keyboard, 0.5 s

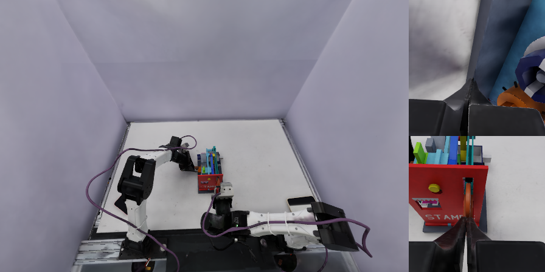R 66 715 257, -4 20 98, 100 0 4, 4. L -56 849 419, 62 78 12, 76 -63 17, 0. Camera 878, 0 79 62, 100 0 0

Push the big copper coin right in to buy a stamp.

R> x1 L> d10 f5 w4 i1 q2 l3
